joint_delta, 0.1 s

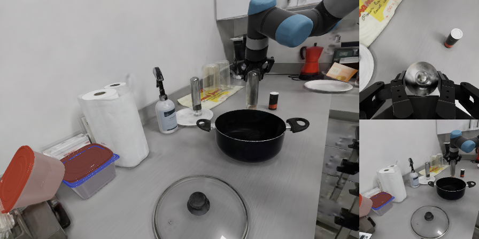R joints -209 -74 113 -151 -106 34, 560 -233 223, 18 -41 -89, -91 -41 1, 47. Camera 318 522 430, 61 -65 -45, -77 -63 -13

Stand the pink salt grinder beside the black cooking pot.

R470451576472502496460
